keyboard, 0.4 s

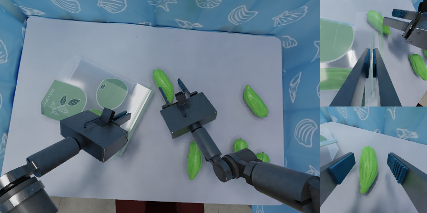R 58 565 133, -36 48 80, 91 -1 41, 62. L -89 533 32, 49 78 40, 85 -32 -42, 5. Camera 637, 4 99 12, 100 -4 0

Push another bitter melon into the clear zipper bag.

R> a5 f14 q1 z12 L> x5
